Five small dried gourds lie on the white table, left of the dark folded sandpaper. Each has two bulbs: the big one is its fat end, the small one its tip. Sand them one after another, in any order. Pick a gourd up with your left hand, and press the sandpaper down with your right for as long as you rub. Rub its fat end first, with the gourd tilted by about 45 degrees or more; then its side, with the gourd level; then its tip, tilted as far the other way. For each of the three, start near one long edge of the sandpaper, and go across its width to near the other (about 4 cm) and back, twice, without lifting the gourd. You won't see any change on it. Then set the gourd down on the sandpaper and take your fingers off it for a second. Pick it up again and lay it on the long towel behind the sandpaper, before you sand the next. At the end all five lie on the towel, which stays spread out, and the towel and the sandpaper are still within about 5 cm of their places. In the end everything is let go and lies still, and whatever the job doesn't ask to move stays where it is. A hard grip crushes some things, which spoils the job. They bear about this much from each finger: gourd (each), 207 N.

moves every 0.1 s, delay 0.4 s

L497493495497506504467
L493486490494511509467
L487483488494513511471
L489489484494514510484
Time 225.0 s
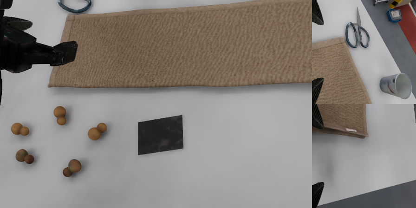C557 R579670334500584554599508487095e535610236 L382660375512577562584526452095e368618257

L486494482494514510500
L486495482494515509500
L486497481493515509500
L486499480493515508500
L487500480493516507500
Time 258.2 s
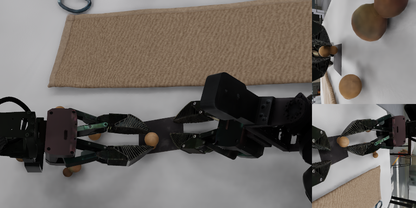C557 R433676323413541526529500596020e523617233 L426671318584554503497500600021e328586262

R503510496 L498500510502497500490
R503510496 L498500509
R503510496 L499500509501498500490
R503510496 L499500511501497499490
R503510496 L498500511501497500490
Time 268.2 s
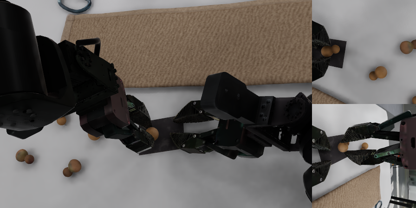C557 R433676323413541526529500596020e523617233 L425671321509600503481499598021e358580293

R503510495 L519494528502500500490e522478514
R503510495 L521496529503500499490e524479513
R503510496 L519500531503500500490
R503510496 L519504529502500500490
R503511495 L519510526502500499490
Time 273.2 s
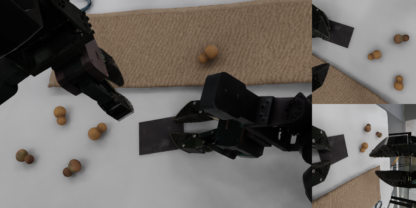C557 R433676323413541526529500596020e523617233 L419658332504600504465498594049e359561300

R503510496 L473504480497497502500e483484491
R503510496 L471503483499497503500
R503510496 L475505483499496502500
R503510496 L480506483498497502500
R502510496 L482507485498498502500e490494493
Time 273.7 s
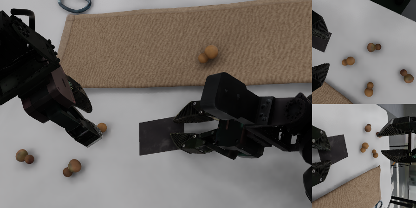C557 R433676323413541526529500596020e523617232 L404659323500600500459499591049e349558295

R502510496 L485506488499498501500e492492494
R503510496 L488503493
R503510496 L492504494499498501500
R502510496 L495505496
R503510496 L495506497499498501500
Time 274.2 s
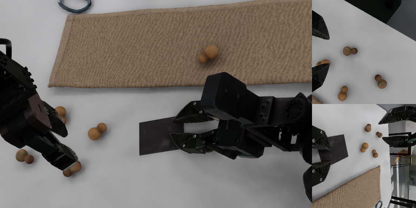C557 R433676323413541526529500596020e523617233 L392662315496600498454500589049e341556291

R503510495 L495506497
R503511495 L495506497499498501500e501494502
R502510496 L495505496e502493502
R502510496 L496503498500499501500
R503510495 L498502499
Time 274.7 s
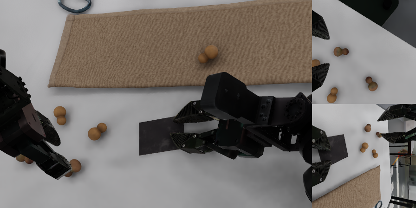C557 R433676323413541526529500596020e523617233 L388664313494600497452500588049e339555290

R503511495
R502510496
R502510496
R503510495
R503511495
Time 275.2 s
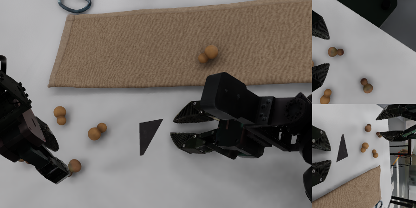C557 R433676323413541526529500596020e523617232 L386666312493600496450500587049e340554290

R502510496
R502510496
R503510495
R503511495
R502510496
R502510496
R503510495
R503511495
R502510496
R502510496
R503510495
R503511495
R502510496
R502510496
R503510495
R503511495
R502510496
R502510496
R502510495
R503511495
R502509496 L499510500500501500500
R502508496499500498500 L498520501500503500500
R502509496 L498522498
R502509496 L500518498
R502509496 L500511499
R502509496 L500506499
R502509496 L501503500500500501460
R502509496 L501502499499500501460
R502509496 L500501498499500500460
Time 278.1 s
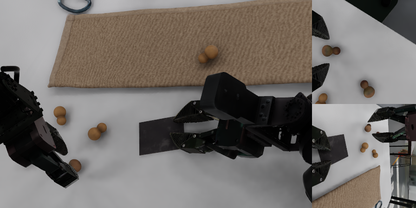C557 R433676323413541526529500596020e523617232 L386674312493600496452500588049e341557291

R502509496 L499501499500500500478
R502509496 L499500499500500500478
R502509496 L499500499500500500478
R502509496 L500496499500493497490
R502509496 L501491499501485494490
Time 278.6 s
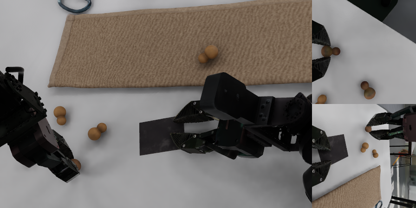C557 R433676323413541526529500596020e523617232 L386675312493600496452500588023e341558291

R502509496 L503488501501482493490
R502509496 L505487501500483493490
R502509496 L506488502500483492490
R502509496 L506488503500482492490
R502509496 L507489503499482493490
R502509496 L509489503498483493490
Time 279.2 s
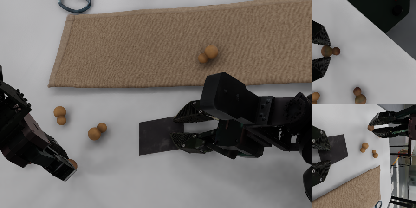C557 R433676323413541526529499596020e523617232 L386672311501600495436504576023e335557286

R502509496 L509491504498483493490
R502509496 L509492504498482493490
R502509496 L510493503497482493490
R502509496 L510494503496483492490
R502509496 L511495503496483492490
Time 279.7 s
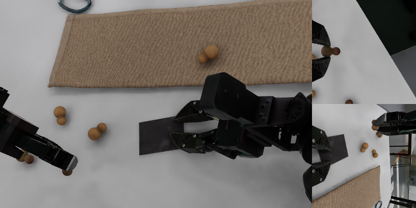C557 R433676323413541526529499596020e523617232 L390666312516599495416516552023e329556279

R502509496 L510496503495483493490
R502509496 L511496503495483493490
R502509496 L511497504495483493490
R502509496 L511498502493484493490
R502509496 L512499502493484493490
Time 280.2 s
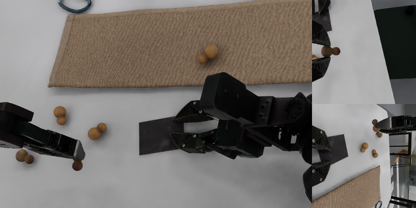C557 R433676323413541526529499596020e523617232 L396663312530595495407531522023e325557274

R502509496 L510500503493484493490
R502509496 L510501501492484493490
R502509496 L511501502492484493490
R502509496 L511501502492484493490
R502509496 L510502502491485493490
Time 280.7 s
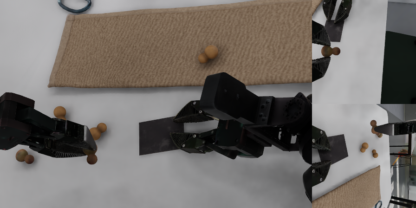C557 R433676323413541527529499596020e523617232 L403661314544590495410543489023e323559271

R502509496 L510503502490485493490
R502509496 L511504503490486493490
R502509496 L512504502490486493490
R502509496 L511504502489486493490e502511499
R502509496 L510505502489487493490e502512500
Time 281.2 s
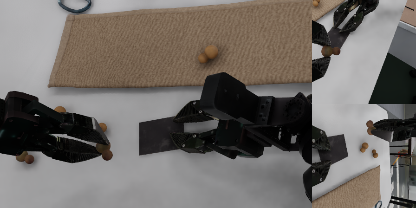C557 R433676323413541527529499596020e523617232 L409662314556583495424549457023e323561270

R502509496 L510505503489487493490
R502509496 L511505503488487493490
R502509496 L511506503488487493490
R502509496 L510508502488488493490
R502509496 L508509501487489493490
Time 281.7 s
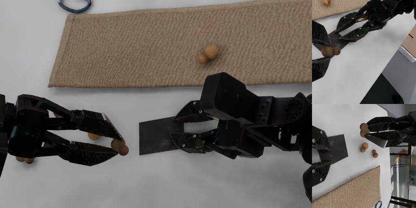C557 R433676323413541527529499596020e523617232 L415664315567574495445546431023e324565271

R502509496 L508508501487489493490
R502509496 L508509501486489493490
R502509496 L508510501486489493490
R502509496 L504507501492494496490
R502509496 L502506500493496496490
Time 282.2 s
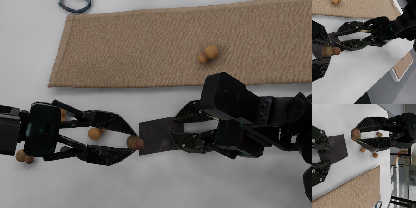C557 R433676323413541527529499596020e523617232 L420667316577563495468533411023e327570273

R502509496 L503506501491494495490
R502509496 L503508500491494496490
R502509496 L502504501496497498490
R502509496 L501503502496497497490
R502509496 L501503502493495496490
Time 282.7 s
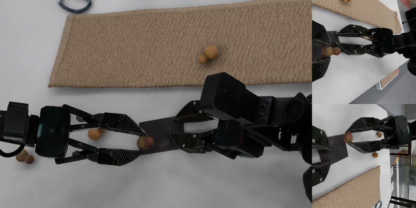C557 R433676323413541527529499596020e523617232 L423670316584555495484516403023e330576274

R502509496 L501507500492495496490
R502509496 L502505501493496496490
R502509496 L501503501497498498490
R502509496
R502509496
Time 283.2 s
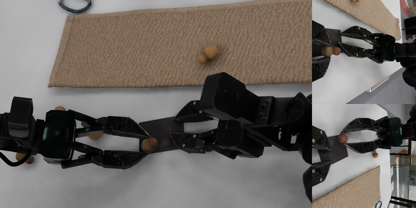C557 R433676323413541527529499596020e523617232 L424673316587549495492504400023e333580274

R502509496
R502509496
R502509496
R502509496
R502509496
R502509496 Le496508489
R502509496 Le494517477
R502509496 Le495521471
R502509496 Le497523470
R502509496 L496505493e499520474
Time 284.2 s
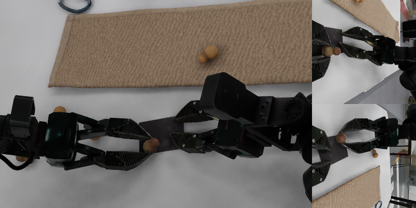C557 R433676323413541527529499596020e523617232 L424674316588547495494500400023e334583273

R502509496 L492512488497502504490
R502509496 L490515484496502504490
R502509496 L492512487497501503490
R502509496 L494508492498501503490
R502509496 L496503498
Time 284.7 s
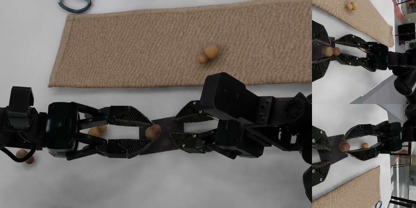C557 R433676323413541527529499596020e523617232 L427671320590544498496503400023e333591265

R502509496 L497500502
R502509496 L497500502
R502509496 L498500502
R502509496 L498500502
R502509496 L499500502
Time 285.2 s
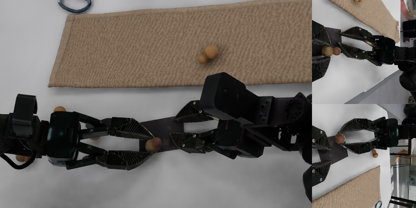C557 R433676323413541527529499596020e523617232 L425674316588547495494500400023e332592263

R502509496
R502509496
R502509496
R502509496 L499501505501498500490
R502509496 L498502509501497499490
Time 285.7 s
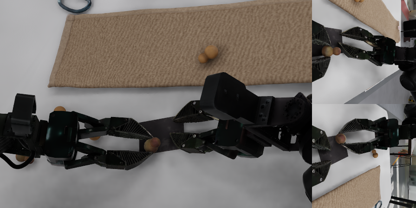C557 R433676323413541527529499596020e523617232 L424674316588547495494500400023e332592262

R502509496 L498501512501496499490
R502509496 L497501514502495500490
R502509496 L497501515502495500490
R502509496 L497501513501496500490
R502509496 L497501514501496500490
R502509496 L497502514501496500490
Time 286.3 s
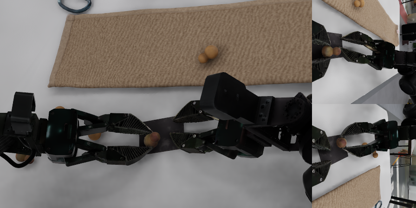C557 R433676323413541527529499596020e523617232 L424674319589546499498501400023e333593262

R502509496 L496501515501495500490
R502509496 L500500500500500500490
R502509496 L500500500500500500490
R502509496
R502509496
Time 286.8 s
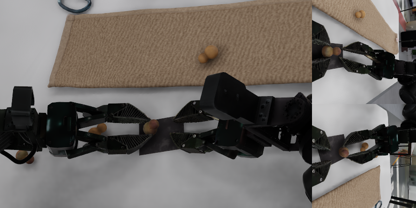C557 R433676323413541527529499596020e523617232 L424674325589545505504503400023e334594262

R502509496
R502509496
R502509496 L499500503500499500490
R502509496 L498500506501498500490
R502509496 L497500508
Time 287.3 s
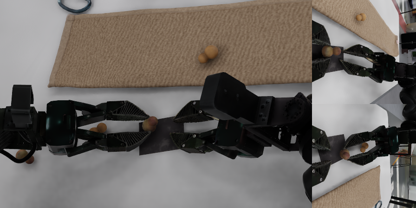C557 R433676323413541527529499596020e523617232 L424674326589545506505504400023e334594262

R502509496 L497500507501498500490
R502509496 L498501498500500500490
R502509496 L501502487498504501490
R502509496 L502501482498506501490
R502509496 L503501481498506501490
R502509496 L503501481498505501490
R502509496 L503501481498505501490
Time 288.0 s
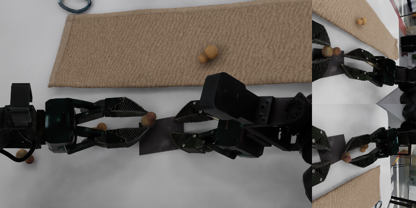C557 R433676323413541527529499596020e523617232 L423674327589545508507504400023e334594262

R502509496 L502500481498506500490
R502509496 L502499481498506500490
R502509496 L501500495499501500490
R502509496 L501501508501497500490
R502509496 L502501513501496499490
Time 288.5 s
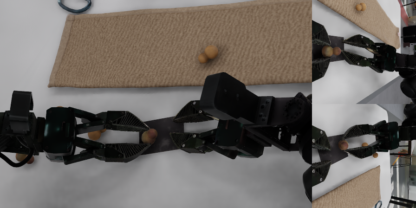C557 R433676323413541527529499596020e523617232 L423674319588547499498501400023e332592262

R502509496 L500501513501496499490
R502509496 L497500514502496500490
R502509496 L495500514502496500490
R502509496 L496501514501496500490
R502509496 L499502513501496500490
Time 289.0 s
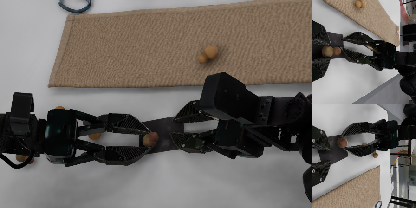C557 R433676323413541527529499596020e523617232 L424674319589546499498501400023e332592262

R502509496 L499501514501496500490
R502509496 L497501514501496500490
R502509496 L497501503500499500490
R502509496 L498502490499503501490
R502509496 L501502484498505501490
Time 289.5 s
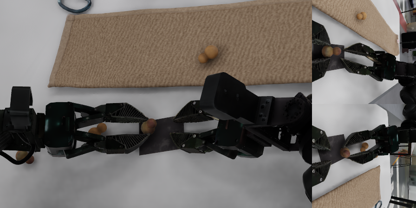C557 R433676323413541527529499596020e523617232 L423674325589546506505503400023e333593262

R502509496 L505503481498506501490
R502509496 L505503482498506501490
R502509496 L503503480498506501490
R502509496 L502502482498505501490
R502509496 L502503489
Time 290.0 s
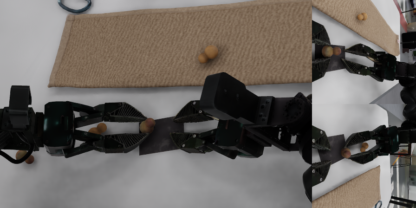C557 R433676323413541527529499596020e523617232 L422674325589546505504503400023e333593262

R502509496 L503502491
R502509496 L502501489499503500490
R502509496 L502501487498504500490
R502509496 L501500488498503500490
R502509496 L501500491
